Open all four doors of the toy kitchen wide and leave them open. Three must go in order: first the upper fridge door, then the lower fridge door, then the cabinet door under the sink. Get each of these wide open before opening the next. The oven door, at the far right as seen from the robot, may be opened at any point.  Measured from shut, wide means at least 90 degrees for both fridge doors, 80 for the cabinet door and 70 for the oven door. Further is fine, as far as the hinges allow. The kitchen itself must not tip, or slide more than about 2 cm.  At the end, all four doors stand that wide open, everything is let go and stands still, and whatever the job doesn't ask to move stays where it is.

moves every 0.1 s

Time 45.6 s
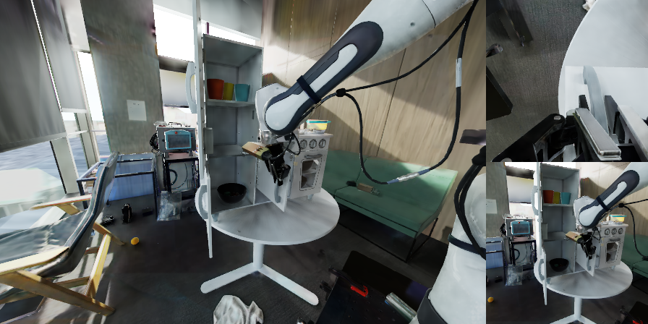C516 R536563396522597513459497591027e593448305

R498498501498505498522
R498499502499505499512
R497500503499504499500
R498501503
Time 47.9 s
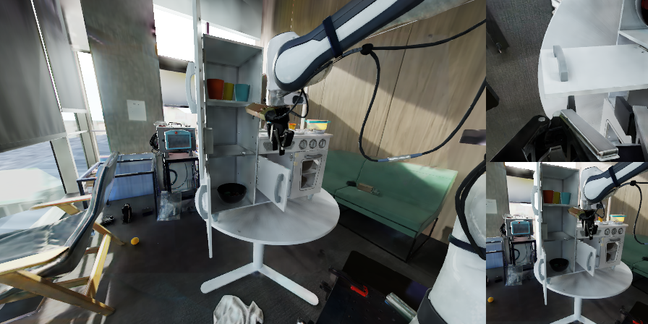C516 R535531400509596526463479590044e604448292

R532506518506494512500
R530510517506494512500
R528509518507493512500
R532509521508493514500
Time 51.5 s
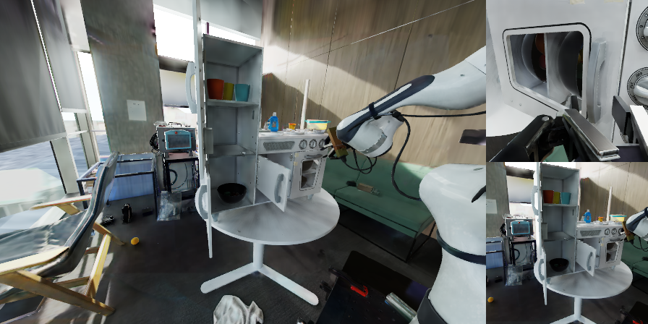C516 R609544461476557578480418554039e639462316

R498507514504499499500
R498507514504500500500
R497507513504500500500
R497506511504499500500
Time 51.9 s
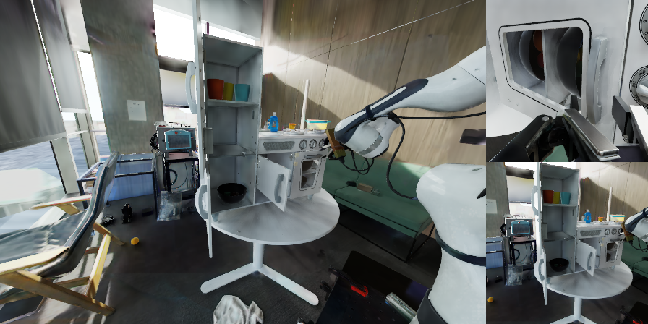C516 R609546464476557579480418553039e639463319

R496505508504499499500
R497503506504499499500
R497503505504499499500
R497503504503499499500
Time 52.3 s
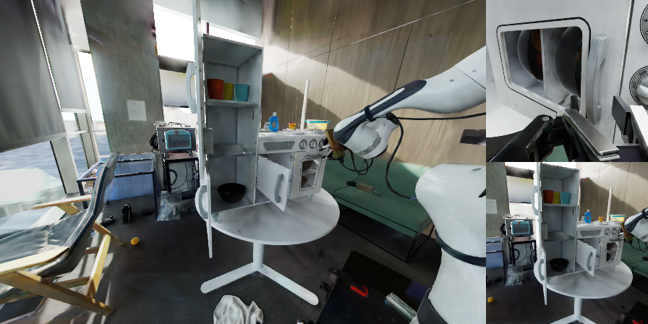C516 R609546464476556579480417552039e639464320

R497503504503499500500
R497503504
R498502503
R499501502
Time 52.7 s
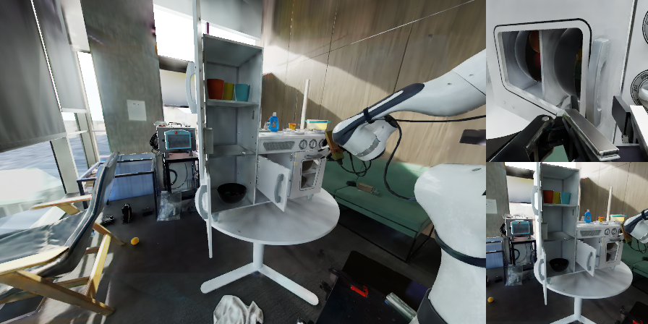C516 R608547465475554580480416551039e641465321

hold
hold
hold
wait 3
R496506510
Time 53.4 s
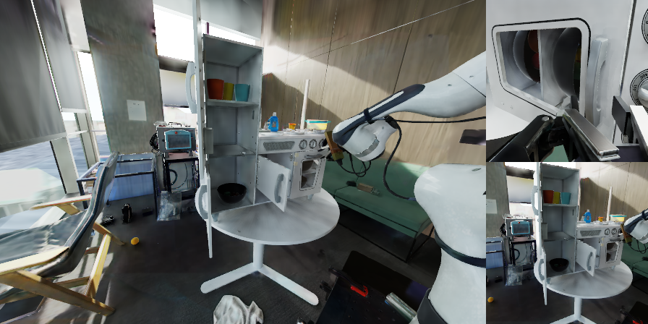C516 R608547466475554580480416550039e641466323

R493513521500499499500
R491516528
R490516530
R494511523
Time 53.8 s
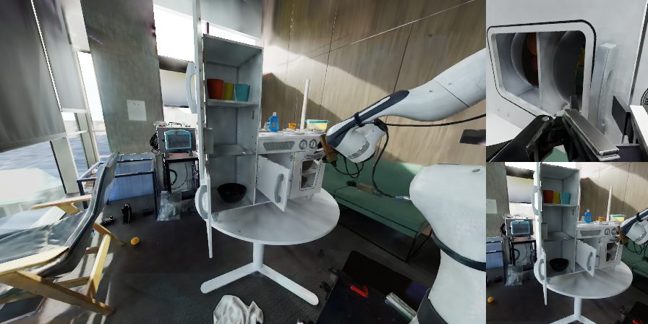C516 R605552472475555580478416551039e640468329

R498506516
R502502509
R504500506
R504499504
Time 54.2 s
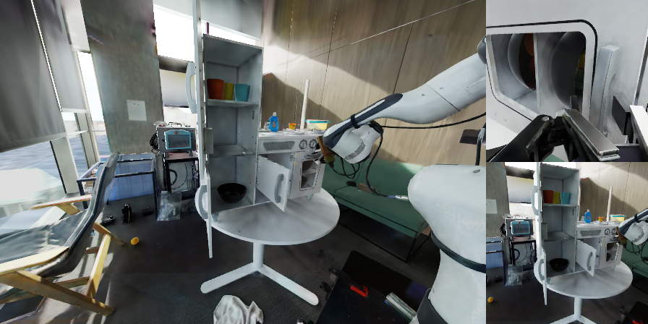C516 R604553474475555580478416550039e639470333

R502499504
R501499504
R501499503
R501499503501500500460
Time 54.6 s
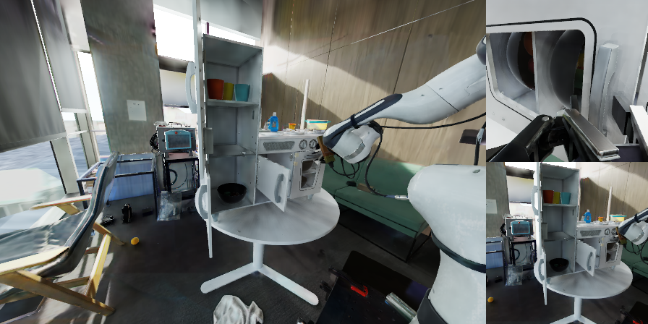C516 R605553475475554580478416550038e640470333

R501500502500500500460
R501500501500500500463
R500500500500500500474
R500499500500500500483
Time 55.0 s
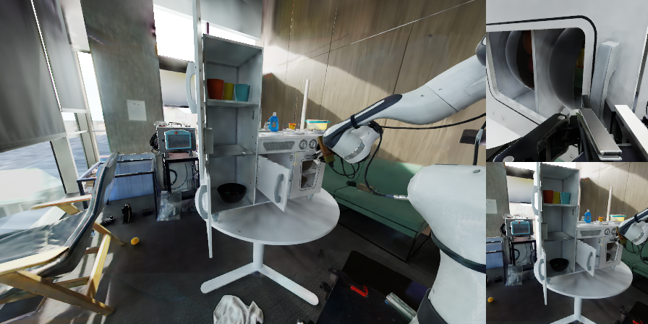C516 R605553475475554580479416550017e640471333

R500500500500500500483
R500500500500500500483
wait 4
R505498494500499500490
R510497487
R520497480500497500490
R528497473500496500490
R532497472500496501490
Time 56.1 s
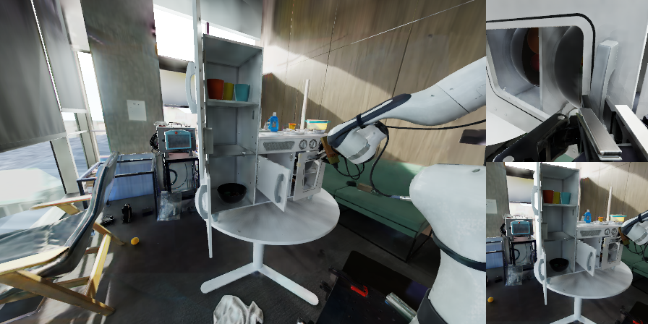C516 R608553472473554580476416549017e644471329

R534497474500497501490
R526497480499499502521
R519497486499500502520
R513497490499502502520
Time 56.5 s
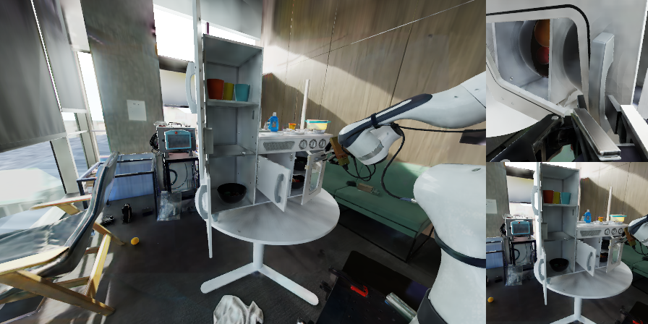C516 R615553468471553580475416548031e650473323

R506498491499500501512
R497500492
R493500492
R494501492
